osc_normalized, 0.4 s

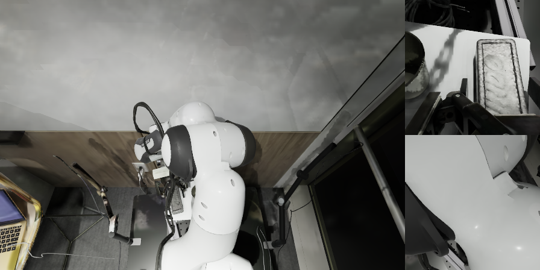R 282 125 70, -73 -18 -66, -25 97 1, 74. Camera -2 6 1054, 54 -1 -84, -2 -100 0

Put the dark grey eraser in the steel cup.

[0.007, 0.002, -0.005, -0.001, -0.002, -0.002, 0.56]
